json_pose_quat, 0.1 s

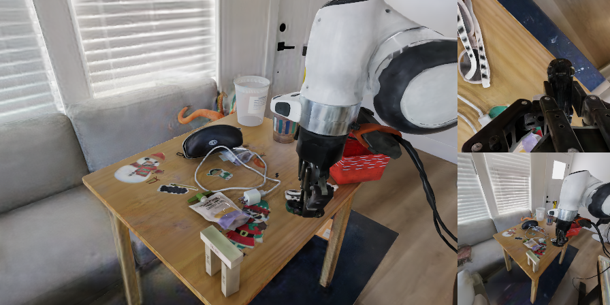R 445 155 70, 1 0 -100, -57 82 0, 25. Camera 328 586 445, 48 -70 -52, -82 -57 1
{"arm": {"position": [0.445, 0.155, 0.070], "rotation": [0.005, -0.298, 0.955, 0.000], "gripper": 0.025}}

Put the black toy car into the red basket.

{"arm": {"position": [0.439, 0.152, 0.118], "rotation": [-0.002, -0.297, 0.955, -0.002], "gripper": 0.000}}
